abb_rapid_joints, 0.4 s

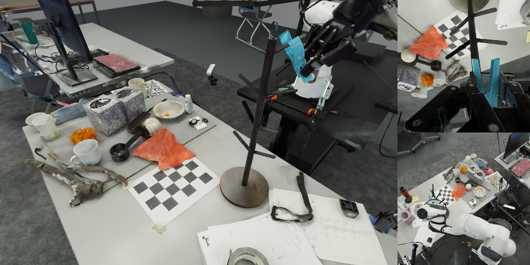R joints -6 -9 27 -125 -34 131 80, 571 130 444, 44 -35 -83, 62 79 -1, 30. Camera 1091 308 657, -55 -54 -64, -71 71 0
MoveAbsJ [-6.1,-8.7,27.0,-125.0,-33.9,130.9,79.6], vmax, fine, tool0;
g_MoveTo 29.8;

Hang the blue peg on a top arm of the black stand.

MoveAbsJ [-6.4,-8.1,26.9,-125.2,-34.4,132.0,80.2], vmax, fine, tool0;
g_MoveTo 87.2;
